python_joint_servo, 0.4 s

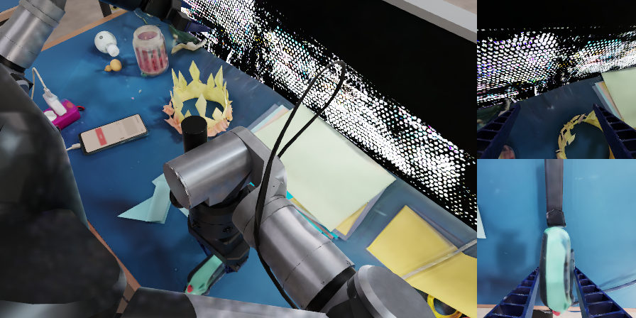R joints -52 -42 69 -117 -55 89 -11, 226 -105 43, 0 -1 -100, 9 -100 1, 47. L joints -22 29 18 -104 43 70 105, 537 308 226, 79 -24 -56, -28 -96 2, 103. Camera 67 -325 720, 41 43 -80, 72 -69 0
right.servo_j([-0.915, -0.729, 1.204, -2.039, -0.955, 1.548, -0.200])
right.gripper.move(0.047)
left.servo_j([-0.384, 0.513, 0.307, -1.824, 0.756, 1.228, 1.834])
left.gripper.move(0.103)

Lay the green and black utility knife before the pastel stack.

right.servo_j([-0.887, -0.824, 1.153, -2.013, -0.992, 1.493, -0.239])
right.gripper.move(0.020)
